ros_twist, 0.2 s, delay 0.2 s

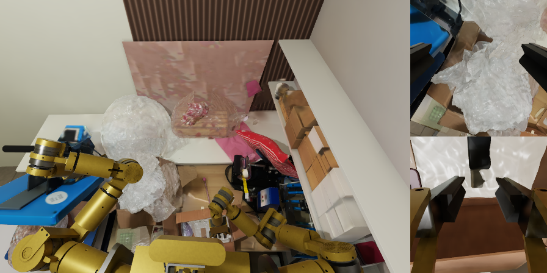R 228 -108 46, -2 -12 -99, 21 -97 11, 36. L 398 477 414, 54 3 -84, 53 -79 31, 91. Camera -102 -38 1292, 63 4 -77, 6 -100 1

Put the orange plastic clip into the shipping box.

right_twist: {linear: {x: 0.006, y: -0.002, z: 0.161}, angular: {x: -0.12, y: 0.20, z: -0.23}}
right_gripper: {position: 0.036}
left_twist: {linear: {x: 0.000, y: 0.000, z: 0.000}, angular: {x: 0.00, y: 0.00, z: 0.00}}
left_gripper: {position: 0.091}
